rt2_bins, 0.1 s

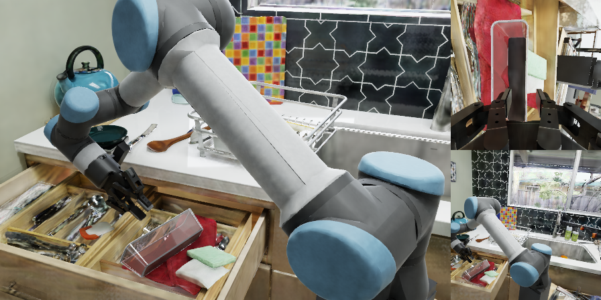R 526 143 202, -77 -30 -57, -53 -22 82, 34. Camera -221 538 749, 68 -60 -43, -66 -75 0

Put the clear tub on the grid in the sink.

0 128 128 128 128 128 128 153
